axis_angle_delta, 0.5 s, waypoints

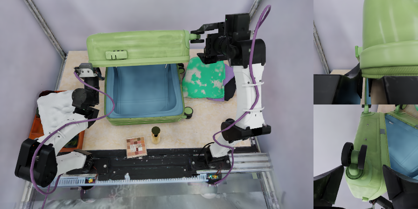R 386 -217 445, 79 12 -60, -59 -9 -80, 85. L 387 228 351, 92 1 39, 2 -100 -1, 7. Camera -150 -17 956, 46 -3 -89, -3 -100 1

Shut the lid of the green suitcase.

right position: 4.3 0.7 -1.0; rotation: 0.19 -0.97 -0.14 3.7; gripper: 8.6
left position: 0.0 0.0 0.0; rotation: -0.66 -0.75 0.03 0.1; gripper: 0.0
